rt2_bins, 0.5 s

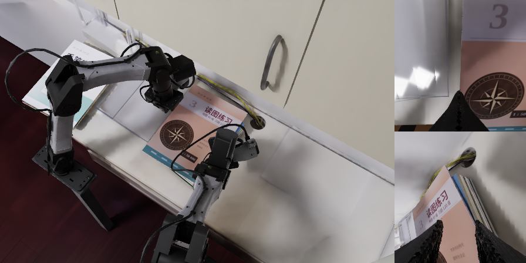R 333 -153 109, 72 23 -66, -40 -64 -66, 41. L 317 69 106, 2 -5 -100, 5 -100 5, 0. Camera -168 -391 1266, 37 26 -89, 58 -82 0

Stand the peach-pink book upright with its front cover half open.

0 128 128 128 128 128 128 145 128 128 128 128 128 128 255
